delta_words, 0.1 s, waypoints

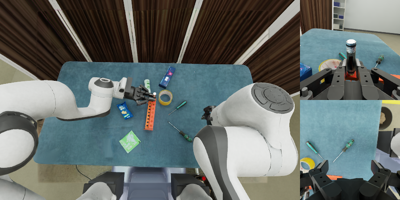R 225 555 76, 1 100 -4, 1 -4 -100, 85. L 8 715 277, 96 27 -13, -9 -14 -99, 16. Camera 848, 0 94 34, 100 0 0

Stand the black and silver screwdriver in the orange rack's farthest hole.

L right 1 up 4 tipaway 6 ccw 1 tipright 1 close 16
